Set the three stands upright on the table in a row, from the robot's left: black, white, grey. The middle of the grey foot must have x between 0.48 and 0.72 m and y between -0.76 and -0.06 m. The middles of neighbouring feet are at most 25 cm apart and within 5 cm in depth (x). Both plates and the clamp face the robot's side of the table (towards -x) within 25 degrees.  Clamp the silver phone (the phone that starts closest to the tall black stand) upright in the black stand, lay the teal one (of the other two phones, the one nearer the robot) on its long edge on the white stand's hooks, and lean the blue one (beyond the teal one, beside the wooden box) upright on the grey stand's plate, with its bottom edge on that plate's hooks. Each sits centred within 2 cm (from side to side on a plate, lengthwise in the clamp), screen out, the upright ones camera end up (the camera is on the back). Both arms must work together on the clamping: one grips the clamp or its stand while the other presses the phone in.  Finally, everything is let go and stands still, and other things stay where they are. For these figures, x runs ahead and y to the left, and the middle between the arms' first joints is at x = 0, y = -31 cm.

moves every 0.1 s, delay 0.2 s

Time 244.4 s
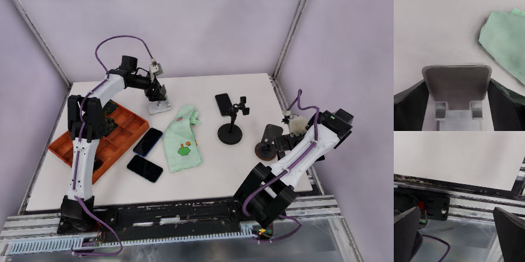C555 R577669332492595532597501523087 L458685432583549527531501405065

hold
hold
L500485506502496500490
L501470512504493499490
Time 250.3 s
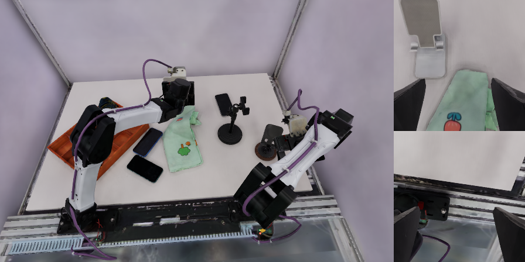C555 R577669332492595532597501523087 L482673415500537593600498500063

L562444434522500484500
L566450438522500484500
L571464449520500486500
L575482459518500490500
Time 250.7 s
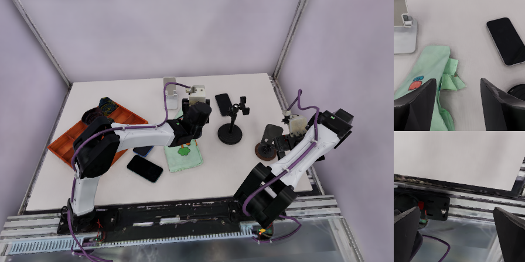C555 R577669332492595532597501523087 L500669392506525597600496495050

L570504473515499496500
L561516480512499501500
L545515489509499501500
L534510494507500500500
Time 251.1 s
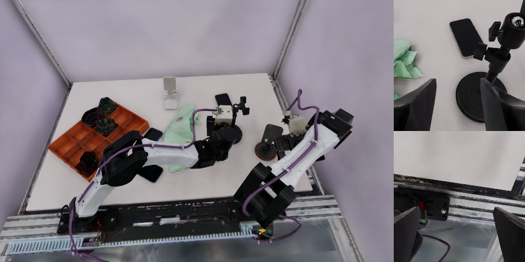C555 R577669332492595532597501523087 L523674380508512599600497492050

L521491496505500496500
L514475496505501493500
L511466494505501491500
L510464494504502490500
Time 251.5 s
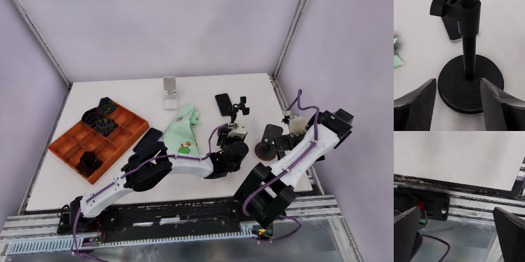C555 R577669332492595532597501523087 L531688380506510599599508493050

L511465494504502490500
L510467494504502490500
L510468495504502491500
L508472495503502492500
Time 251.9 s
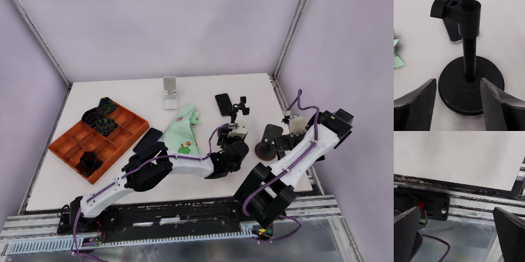C555 R577669332492595532597501523087 L532687380506509599600507494050

L506477495502502494500
L503481497501501496500
L500485500
L499491501
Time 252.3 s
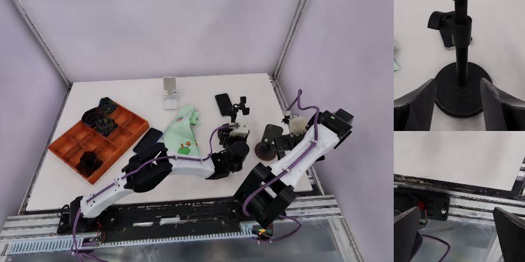C555 R577669332492595532597501523087 L534683379507506600600502493050

hold
L500505501
L500507501
L500507501
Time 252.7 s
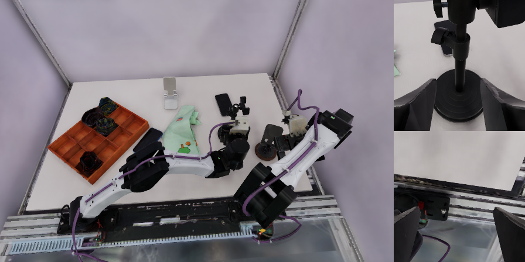C555 R577669332492595532597501523087 L534678378508505600600499492050

L500507501
L500507501
L500507500
L500506500
L500506500
L500506500
L500505500
L500505500
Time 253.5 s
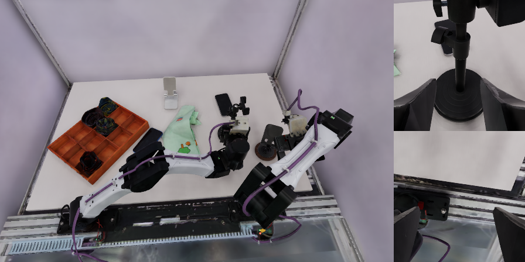C555 R577669332492595532597501523087 L534678378508505600600500492050

L500505500
L502509509
L504515518500501502500
L506518525
L503525532499501504500
L500523532499500504500
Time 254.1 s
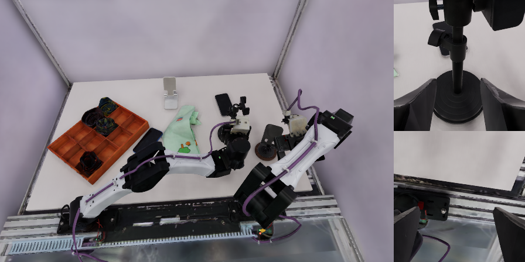C555 R577669332492595532597501523087 L536678380508504600600498492050

L499518529499500503500
L500512518
L501509509
L501509504
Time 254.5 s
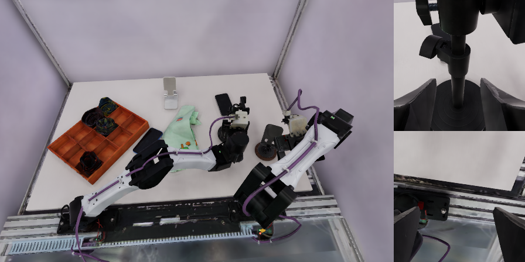C555 R577669332492595532597501523087 L536682388507505600600499493050

L501510503
L500509503
L499507503
L498503503
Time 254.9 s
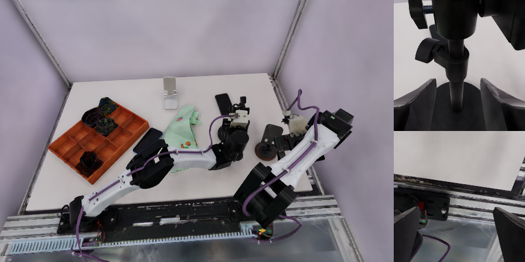C555 R577669332492595532597501523087 L536683389508505600600499492050

L498499503
L498498502
L499498501
hold
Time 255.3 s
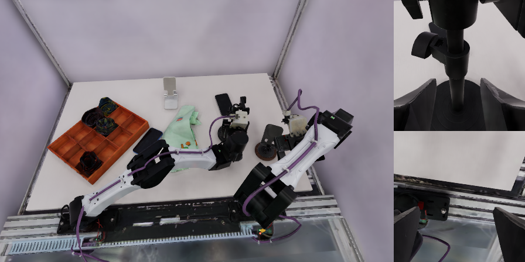C555 R577669332492595532597501523087 L536685390508506599600500492050

L500498499
L500498499
L500498499
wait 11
L501499499501500499460
L501499499500500499460
L501499499500500499462
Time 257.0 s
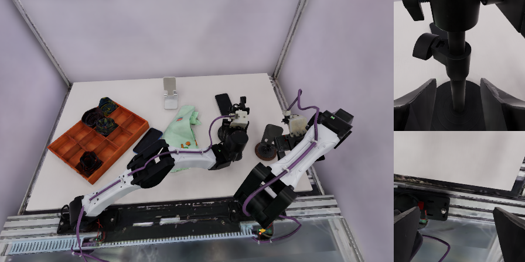C555 R577669332492595532597501523087 L536685390508506599600501492044

L500500500500500500485
L500500500500500500485
L500501499500500500485
L500500499
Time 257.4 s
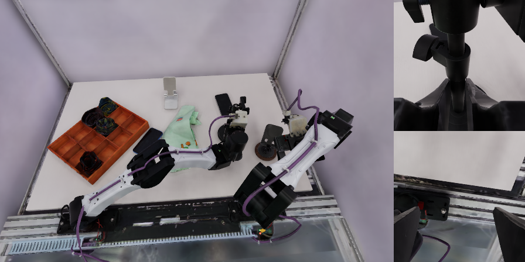C555 R577669332492595532597501523087 L536685390508505600600500492016

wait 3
L501479499501500496490
L502457498503500493490
L501427497503500491490
L499398497504500489490
L498373497505502488490
L499349497507504483490
L492335496511507476490
L482332495513510472490
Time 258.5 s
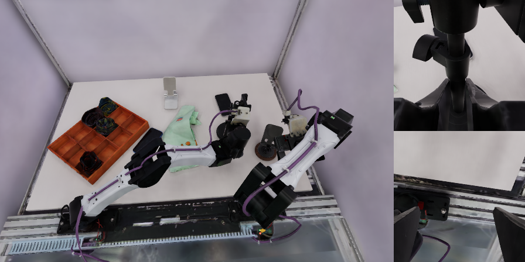C555 R577669332492595532597501523087 L536677390509508599599505491016

L463362495513513477490
L448395496512514484490
L437427501511515489490
L436443507511515491490
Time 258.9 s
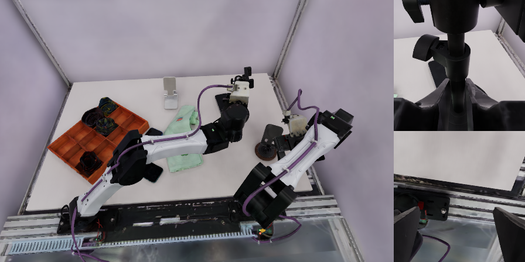C555 R577669332492595532597501523087 L532645387519501598598492481016

L439446505512517490490
L442440501513518488490
R503500501499505499500 L445431496515520486490
R505500501499510499500 L446425494516521485490
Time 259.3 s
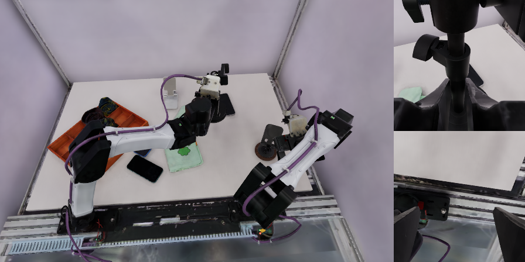C555 R577669332492595532597501523087 L511645390529504595596498471016

R501496511499512499500 L445426493517521486490
R497493521498513498500 L444432493517521489490
R487485542499508498500 L445437492517522491490
R481478558500506497500 L447441490518523493490
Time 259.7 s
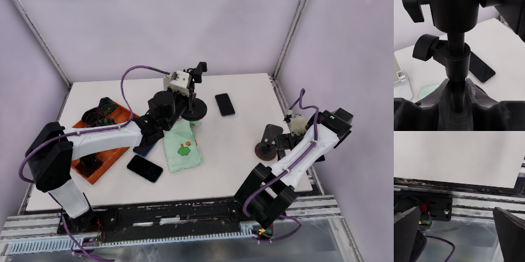C555 R577669333493595531599502517087 L491641390544504590590498456016

R476473574501505497500 L449444488518525495490
R473474582501505497500 L451447484519526497490
R471480587502507497500 L451451488520528500490
R470487589503507497500 L451455491521529502490
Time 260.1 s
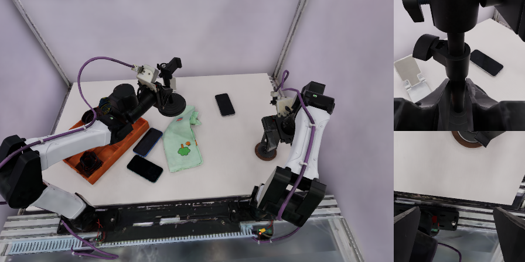C555 R568663350492595529598502522087 L470637392556501583583499444016

R468496589504507497500 L453469505517529504490
R468505590504506497500 L455483515514529506490
R469520587503505497500 L469491528511530506490
R469529584503505497500 L480494540510532506490
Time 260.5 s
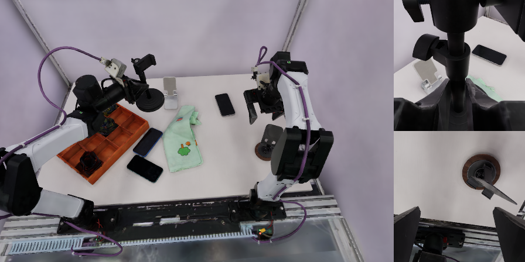C555 R556661376491596526597502523087 L449636395570500571571502430016

R471538575500504497500 L491491545511532504490
R472543568499504497500 L497490545511532504490
R472545569500503497500 L498491546513530503490
R471546572503502498500 L498494547513528503490
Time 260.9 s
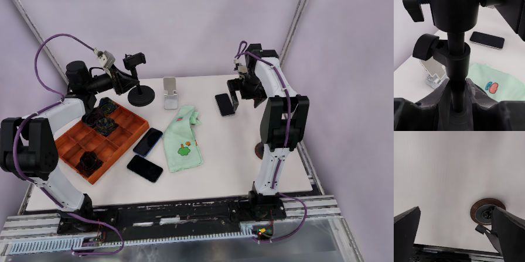C555 R545673400492597522597502522087 L439644411585504553553500415016

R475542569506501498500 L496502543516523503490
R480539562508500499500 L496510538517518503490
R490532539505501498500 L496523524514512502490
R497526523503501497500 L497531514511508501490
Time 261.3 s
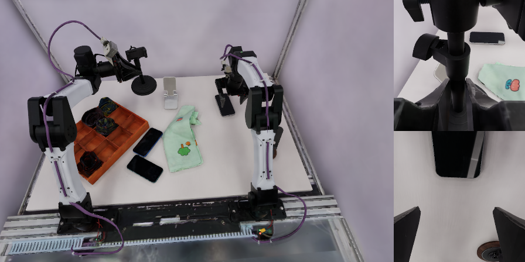C555 R535690420492598520597503523087 L439649430594503533533507406016

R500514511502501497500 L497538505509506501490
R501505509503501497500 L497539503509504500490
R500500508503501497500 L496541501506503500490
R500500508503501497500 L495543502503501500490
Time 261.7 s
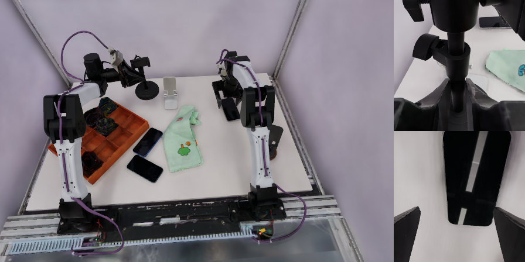C555 R534698425492598520597503523087 L439664435596503527527508404016

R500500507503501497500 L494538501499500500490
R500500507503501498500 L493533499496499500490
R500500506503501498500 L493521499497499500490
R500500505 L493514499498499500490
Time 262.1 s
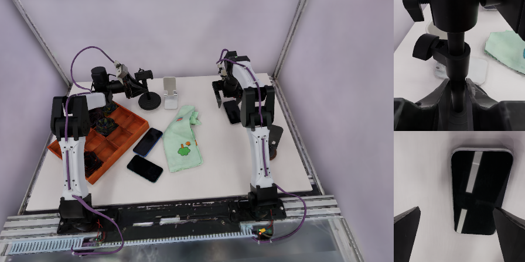C555 R534698426493598521597502522087 L439681434596504527527502404016

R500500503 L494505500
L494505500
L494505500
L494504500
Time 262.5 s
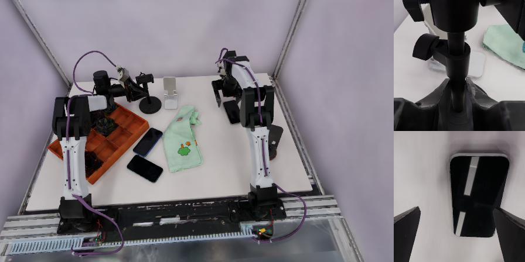C555 R534698427495597523598500522087 L439685434596505527527499404016

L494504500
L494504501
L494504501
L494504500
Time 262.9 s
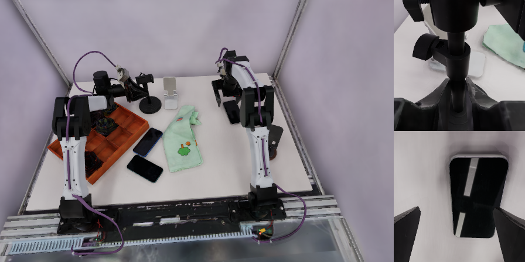C555 R534698427495597524598500522087 L439685434596505527527500404016

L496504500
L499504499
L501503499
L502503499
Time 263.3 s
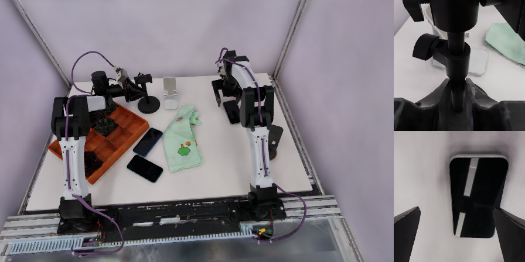C555 R534698427495597524598500522087 L437685434596505528528501404016

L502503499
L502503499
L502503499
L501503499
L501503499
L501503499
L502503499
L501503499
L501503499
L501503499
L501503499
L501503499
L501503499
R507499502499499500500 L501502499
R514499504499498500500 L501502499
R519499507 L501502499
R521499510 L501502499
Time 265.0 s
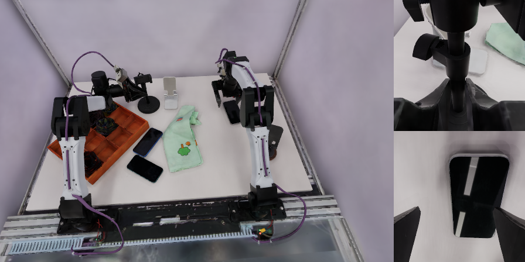C555 R534698427495597523598500522087 L437685434596505528528501404016

R519500508 L501502499
R514501504 L501502499
R507501500 L500502499
R503500500499497500500 L500502500
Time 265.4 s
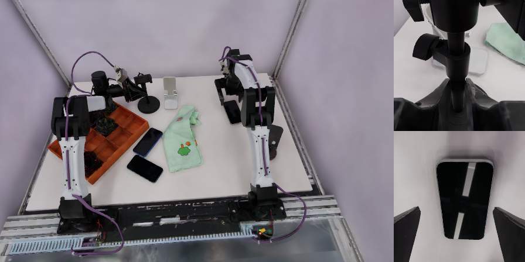C555 R538698430495597524598499522087 L437685434596505528528501404016

R503500501 L500502500
R503500502 L500502500
R503500502 L500502500
R502500501 L500502500
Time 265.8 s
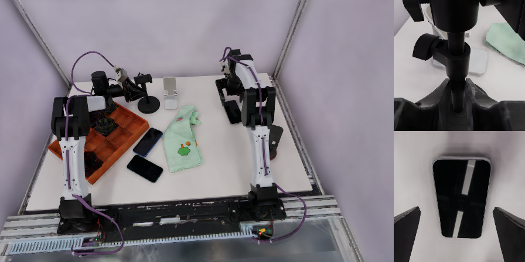C555 R538698429495597523597499523087 L437685434596505528528501404016

R503501500 L500502500
R503500500 L500502500
hold
L500502500
